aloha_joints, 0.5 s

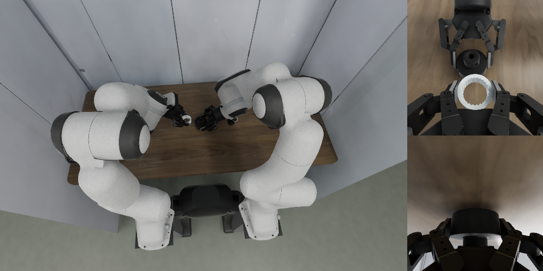R joints -13 18 26 -139 77 138 -12, 443 -13 24, 1 77 -64, -100 0 -1, 67. L joints -18 0 8 -146 -63 136 85, 433 67 89, 2 -64 -77, -100 -2 -1, 47. Camera -174 10 1039, 47 -2 -88, -8 -100 -2
[-0.315, 0.003, 0.134, -2.547, -1.103, 2.373, 1.483, 0.55, -0.225, 0.314, 0.460, -2.430, 1.345, 2.408, -0.201, 0.79]

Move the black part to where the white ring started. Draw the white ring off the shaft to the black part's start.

[-0.217, 0.017, 0.224, -2.568, -1.013, 2.280, 1.596, 0.08, -0.313, 0.206, 0.357, -2.435, 1.154, 2.239, -0.109, 0.32]
